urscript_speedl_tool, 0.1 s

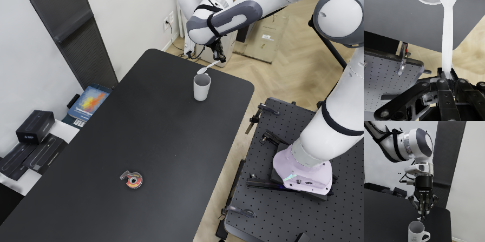R 179 685 727, 50 87 1, 5 -4 100, 9. Camera 944, 0 86 51, 100 0 0

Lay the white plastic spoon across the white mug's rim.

speedl(in_tool([0.001, -0.028, 0.075, 0.07, 0.63, 0.32]), a=5)
rq_move(255)
